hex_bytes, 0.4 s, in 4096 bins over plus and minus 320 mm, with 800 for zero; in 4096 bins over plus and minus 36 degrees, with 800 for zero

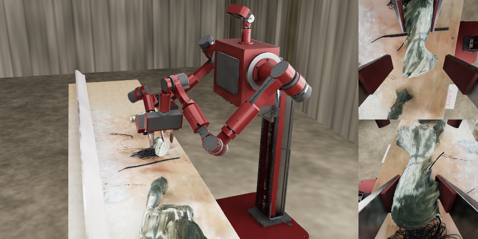R -102 745 1714, 22 71 -67, -95 0 -32, 51. L -77 701 1643, -8 97 24, 95 0 31, 79. Camera 855, 0 34 94, 100 0 0

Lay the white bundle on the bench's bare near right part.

800800800800800800E547D68036B580B7F67ED583
